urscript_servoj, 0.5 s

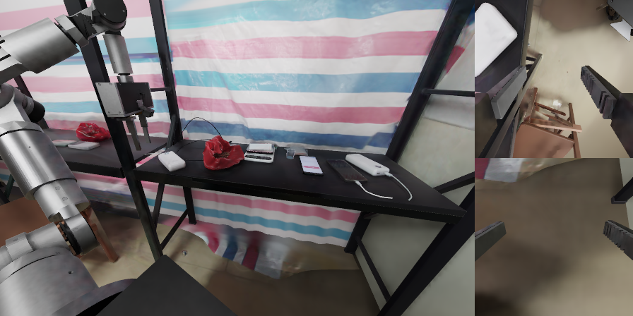R joints 99 -94 -104 -103 1 78 -6, 471 -152 -375, 55 19 -82, 34 -94 1, 92. L joints -88 42 54 -82 -134 119 37, 364 539 154, 1 0 -100, -83 -56 0, 53. Torso joints 178. Base. Head 33 26. Camera 125 27 327, 76 49 -43, 55 -84 0
servoj([1.7326, -1.6450, -1.8131, -1.7982, 0.0256, 1.3583, -0.1098]) # right
rq_move(0) # right
servoj([-1.5342, 0.7309, 0.9470, -1.4306, -2.3413, 2.0807, 0.6494]) # left
rq_move(109) # left
set_torso([0.178])
set_base([0.000, 0.000, 0.0000])
set_head([0.5759, 0.4530])

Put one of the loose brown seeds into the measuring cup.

rq_move(112) # left
set_base([0.025, -0.005, -0.0386])
set_head([0.5733, 0.4530])
